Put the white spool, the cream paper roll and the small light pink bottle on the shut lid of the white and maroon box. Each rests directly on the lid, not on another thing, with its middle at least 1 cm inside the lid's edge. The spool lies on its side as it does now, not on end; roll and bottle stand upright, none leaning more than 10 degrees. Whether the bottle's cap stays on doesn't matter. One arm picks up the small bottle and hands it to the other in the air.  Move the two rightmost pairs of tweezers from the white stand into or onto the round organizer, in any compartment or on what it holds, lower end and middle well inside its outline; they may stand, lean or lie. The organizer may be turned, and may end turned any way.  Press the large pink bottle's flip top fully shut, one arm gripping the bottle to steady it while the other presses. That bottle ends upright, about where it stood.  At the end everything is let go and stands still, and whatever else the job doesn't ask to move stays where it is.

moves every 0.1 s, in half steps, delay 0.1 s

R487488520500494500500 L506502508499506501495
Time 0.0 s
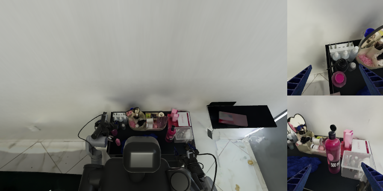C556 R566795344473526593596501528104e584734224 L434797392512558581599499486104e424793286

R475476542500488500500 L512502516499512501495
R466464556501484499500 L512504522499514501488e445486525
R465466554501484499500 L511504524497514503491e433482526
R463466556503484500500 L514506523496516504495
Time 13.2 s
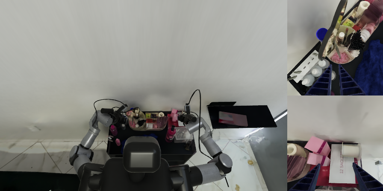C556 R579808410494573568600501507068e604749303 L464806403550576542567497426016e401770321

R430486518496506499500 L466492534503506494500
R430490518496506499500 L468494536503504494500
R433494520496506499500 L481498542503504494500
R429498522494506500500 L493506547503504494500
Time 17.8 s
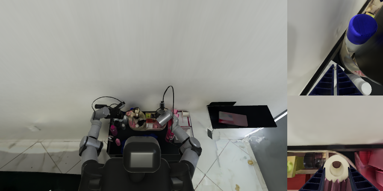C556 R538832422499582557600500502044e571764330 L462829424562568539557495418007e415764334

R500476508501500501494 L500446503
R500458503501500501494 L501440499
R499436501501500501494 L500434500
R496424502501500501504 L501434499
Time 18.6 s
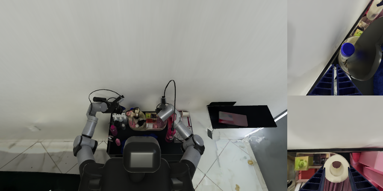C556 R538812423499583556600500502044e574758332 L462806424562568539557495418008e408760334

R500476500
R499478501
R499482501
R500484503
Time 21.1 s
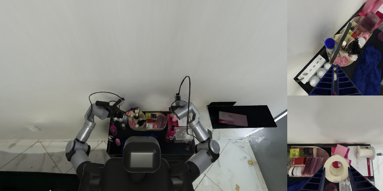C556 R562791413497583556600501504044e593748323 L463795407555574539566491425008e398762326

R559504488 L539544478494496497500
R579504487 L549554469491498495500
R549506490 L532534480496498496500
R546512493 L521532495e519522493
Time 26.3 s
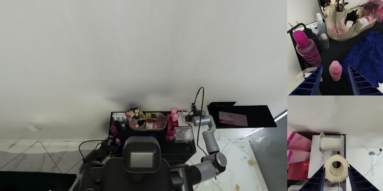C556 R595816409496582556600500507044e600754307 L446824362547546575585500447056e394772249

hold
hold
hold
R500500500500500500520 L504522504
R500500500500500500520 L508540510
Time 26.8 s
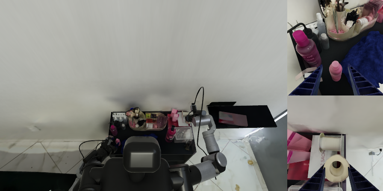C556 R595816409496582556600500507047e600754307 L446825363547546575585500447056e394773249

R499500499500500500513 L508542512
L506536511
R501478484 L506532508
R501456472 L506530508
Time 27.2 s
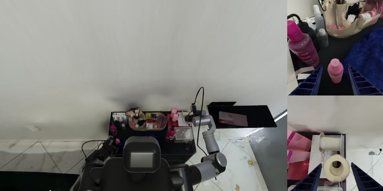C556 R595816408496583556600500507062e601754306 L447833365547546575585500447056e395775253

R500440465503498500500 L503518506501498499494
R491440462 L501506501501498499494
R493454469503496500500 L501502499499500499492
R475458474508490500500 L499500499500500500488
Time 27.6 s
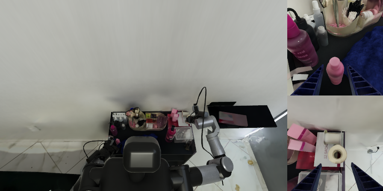C556 R595805401495582557600501508062e606749299 L448836366547545576585500447050e395777255

R458458472511488499500 L497500500500500500488
R448452472513486501500 L500500500500500500488
R467468483507490501500 L500500500500500500488
R463476488510488501500 L500500500500500500488
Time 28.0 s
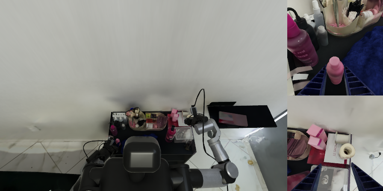C556 R587797396490578562599500516062e608747292 L448836366547545576585500447035e395776255

R445472486514484502500 L500500500500500500494
R434468481516480503500 L500500500500500500494
R460480488510488504500 L500500500500500500494
R458484489510488504500 L503486500500500500504
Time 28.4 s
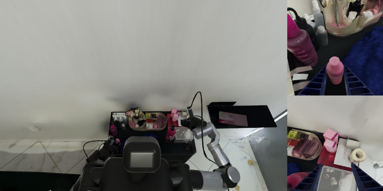C556 R577792393482571568596500526062e609747286 L448836366547545576585500447035e395777255

R441478487514484505500 L507472501
R430474485516480506500 L507460504
R431474487516480506500 L507452504
R431476487515482508500 L510444504
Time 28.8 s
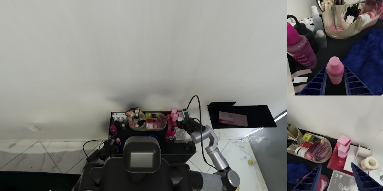C556 R565787391471563572593500538062e608749282 L450831365547546575585499447035e398777252

R431476487515482508500 L512442505
R431476487515480508500 L512442505
R436480488515482508500 L509448505
R446486489510486507500 L507454504
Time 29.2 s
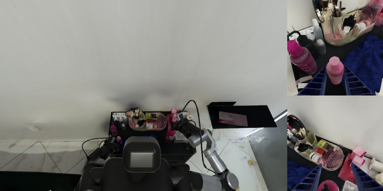C556 R551782389458553573587500550062e607752280 L452820365547546575585499447035e401778250

R456490490507488507500 L504464504
R464490492506490505500 L502480504
R471492493504492504500 L499492501
R476494494504492504500 L499496501
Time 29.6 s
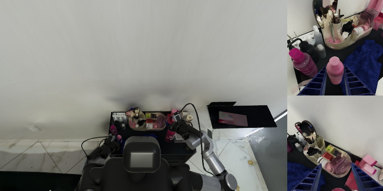C556 R543780387450547573582500557062e606754279 L453815366547546575585499447035e402779250

R480494495504494504500 L497496503
R484496497 L497496503
R486498495501496501500 L499496501
R487496496
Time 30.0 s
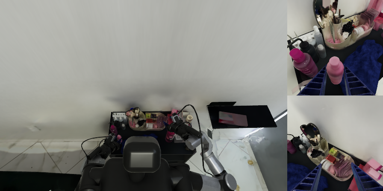C556 R540779387447544572580500559062e606755279 L453815366547545576585500447035e402779250

R489496498501496501500
R489496498
R489496498503498503500
R491498498
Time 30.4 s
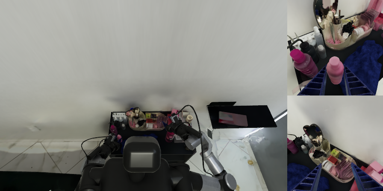C556 R538778386445543572579500561062e606755279 L453814366547545576585500447035e403779250

R496502499
R499500499
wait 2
L503500503e499502504
L515496511500502497500e498508517
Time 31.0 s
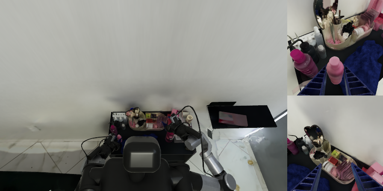C556 R537778386444542572579500562062e605756279 L453814366547545576585500448035e402779251

L536490519501508493500e496516534
L554486530501510487500e495520550
L568480538501512487500e496524567
L583474540501516487500e498526579
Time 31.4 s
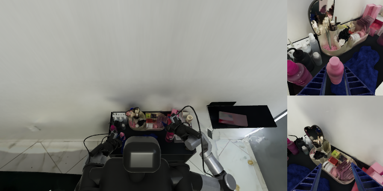C556 R537778386444542572579500562062e605756279 L461812371553542574583495444035e402782258

L594468545502520486500e500524592
L603464544499522486500e503518605
L608458541499522489500e506510613
L612452537500524492500e509502618
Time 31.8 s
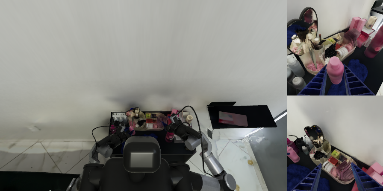C556 R537778386444542572579500562062e605756279 L480805380566536566573487433035e403786277

L612452531500526494500e513490623
L609450528501524499500e518480624
L605452524500522503500e522468622
L599452522502522507500e526458618
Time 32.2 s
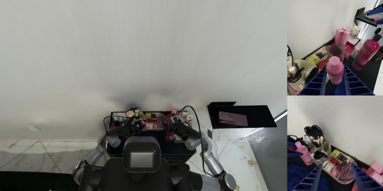C556 R537778386444542572579500562062e605756279 L503794386578533554561484422035e406784302

L587454520503520508500e528448612
L577456519503518511500e529440602
L567458518504514514500e532436590
L558458520506510514500e531434579
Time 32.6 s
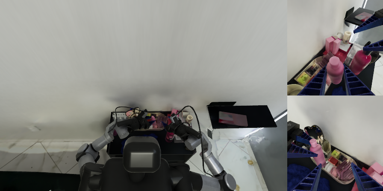C556 R537778386444542572579500562062e605756279 L521784390582537544551488415035e412773324

L549462517506508514500e529434566
L538468518505504512500e527438554
L529470518506502511500e523444543
L521478516505502510500e519452533
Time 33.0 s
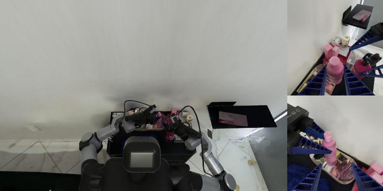C556 R537778386444542572579500562062e605756279 L530776394580542542548496412035e417761337

L513484512503502508500e514464523
L506492508503500506500e508478512
L502498504e503492506
hold
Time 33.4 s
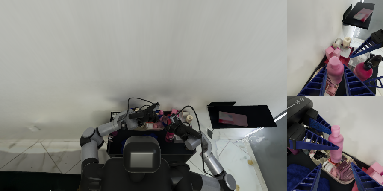C556 R537778386444542572579500562062e605756279 L533773396579545542547499412035e420754341

hold
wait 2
R488510516
R478518531
R481514524
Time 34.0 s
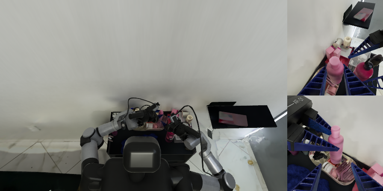C556 R536779388444542572579499561062e605757281 L533773396579545542547500412035e420754341

R484510521
R483512522
R483514519
R489510515
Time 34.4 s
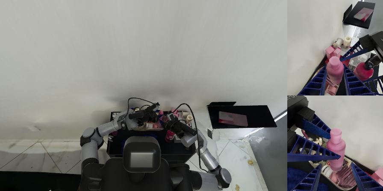C556 R532781392444542572579500562062e603760286 L533773396579545542547500412035e420754341

R491508513
R491508513
R491508510
R495506509
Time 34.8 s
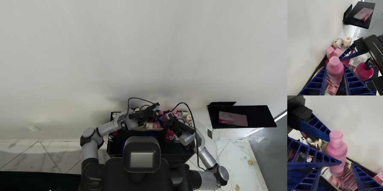C556 R530783395444542572579500562062e601762289 L533773396579545542547500412035e420754341

R493504507
R493506507
R493506507
R497504506499500499494
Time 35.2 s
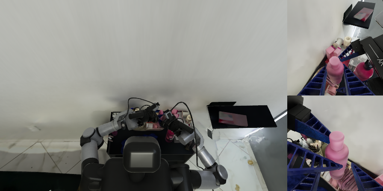C556 R529784396444542572579500562062e600763291 L533773396579545542547500412035e420754341

R499502504500500500494
R497502503500500500488
R499502501500500500488
R499502501500500500488
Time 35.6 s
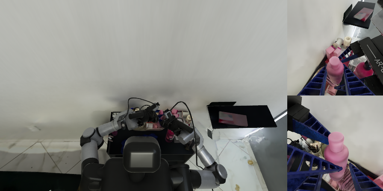C556 R529784397444542572579500562051e600763291 L533773396579545542547500412035e420754341

R499500501500500500488
R499500501500500500488
R499500501500500500488
R500502500500500500488
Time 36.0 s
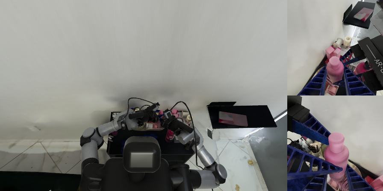C556 R529784397444542572579500562035e600763292 L533773396579545542547500412035e420754341

R500502500500500500488
R500500500500500500494
R500500500500500500494 L499498499500500500520
R500500500500500500494 L499498499500500500520
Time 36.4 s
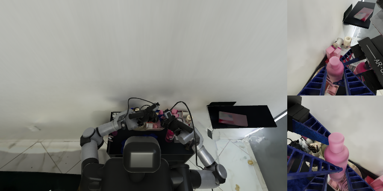C556 R529784397444542572579500562034e600763292 L533773396579545542547500412038e420754341

R500500500500500500504 L499498499500500500513
hold
R504498496 L482490490
R508494491 L466480480
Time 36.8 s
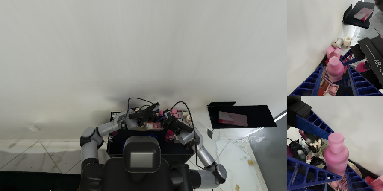C556 R529784397444542571579500562034e600763291 L532772396579545542547500412054e419754341

R534498498500506500500 L459476477
R560506505499512501500 L459476477
R553510507497512500500 L472484483
R554510509497512500500 L481498480499502499512
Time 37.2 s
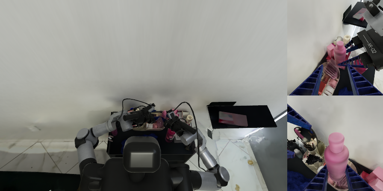C556 R536785397448543574582501558034e602761287 L525768392578545542547501412054e411753339

R564510509497514500500 L479510473499506499512
R573514509497516500500 L477512471501506499507
R568516508499518501500 L487526470500506497513
R570520509500518500500 L498542466500510497513
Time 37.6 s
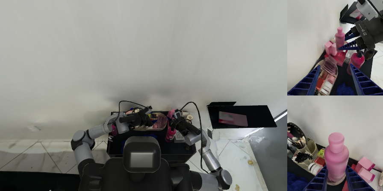C556 R549788398455544578587502549034e603760283 L521770387581544540544500410069e406754336

R567520509499518501500 L500552467501510499507
R567524509500518500500 L504554469500510497511
R564530509500520500500 L510558468500510497510
R560534508500520500500 L510558471499510499506
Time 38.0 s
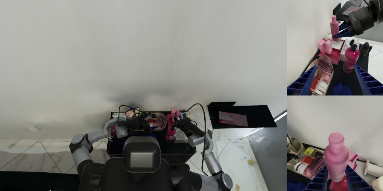C556 R562793400466544583593503537034e602761279 L522779380584541534537501407085e403759332

R553540510503520500500 L513558474499510499500
R549550512503522500500 L517558478499508499500
R542554511501520499500 L519558476499508499500
R530558508501516499500 L520556478500508497500
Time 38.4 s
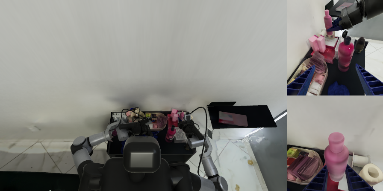C556 R574802403479543588597501522034e597768276 L525790375587540528530501405089e404763329

R525562509503514500500 L523560480499508499500
R519560506501512501500 L523556480499508499500
R510550504500506500500 L528550487499506499500
R502538504 L529544491499506499500
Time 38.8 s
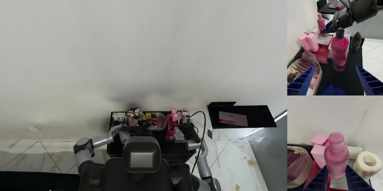C556 R579814404488543590599500513034e591775276 L530800372590538523525501403089e407767328

R500532503 L528538493
R500524503 L522532496500502500500
R500512503 L512518495
R499512501 L510512501
